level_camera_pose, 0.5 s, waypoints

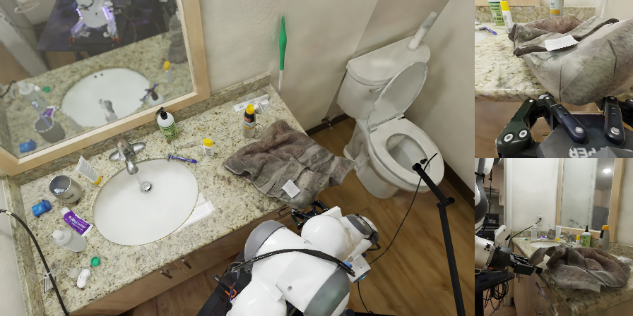R 245 1127 383, -42 37 83, 89 0 46, 64. Camera 1151, 0 89 45, 100 0 0
R561782346458537583589500546064

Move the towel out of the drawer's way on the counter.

R561782346458537583589500546065
